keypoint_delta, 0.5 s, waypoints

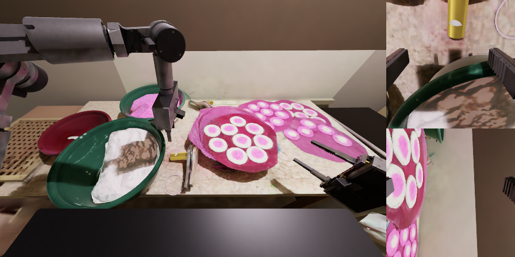R 365 346 228, -62 3 78, -1 -100 2, 91. L -87 359 336, -5 100 0, -6 0 -100, 65. Base. Head 0 45. Camera 537, 0 71 70, 100 0 0

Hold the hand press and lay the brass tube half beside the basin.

R500500500500504500500495500 L515520495496502498495500507 B500500500
